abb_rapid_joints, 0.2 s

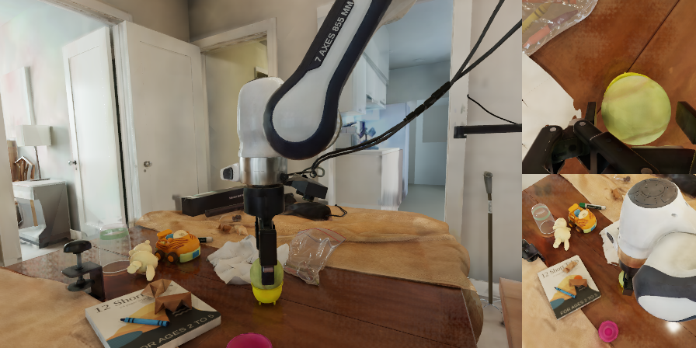R joints 17 17 -1 -134 -1 151 -23, 499 148 55, 0 0 -100, -65 76 0, 79. Camera 200 554 297, 60 -80 -11, -80 -60 -3
MoveAbsJ [17.5,17.4,-1.2,-133.6,-0.5,151.5,-23.0], vmax, fine, tool0;
g_MoveTo 78.9;

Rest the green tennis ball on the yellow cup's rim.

MoveAbsJ [17.5,12.9,-1.2,-134.0,-0.6,147.5,-23.0], vmax, fine, tool0;
g_MoveTo 89.6;
